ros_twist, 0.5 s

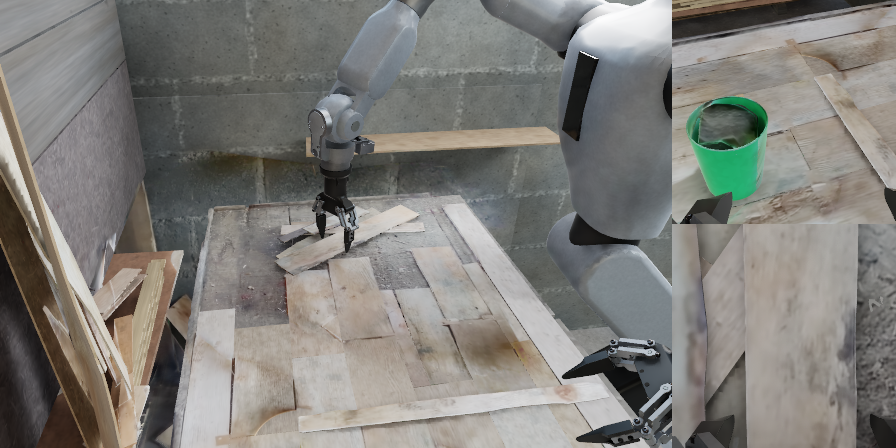R 516 -165 9, 1 1 -100, -62 78 0, 82. L 276 450 155, 79 -21 -58, -24 -97 3, 90. Camera 581 867 639, -6 -87 -49, -100 6 1

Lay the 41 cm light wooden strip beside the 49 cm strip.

right_twist: {linear: {x: 0.002, y: 0.002, z: -0.005}, angular: {x: 0.00, y: 0.00, z: 0.00}}
right_gripper: {position: 0.082}
left_twist: {linear: {x: 0.000, y: 0.000, z: 0.000}, angular: {x: 0.00, y: 0.00, z: 0.00}}
left_gripper: {position: 0.090}
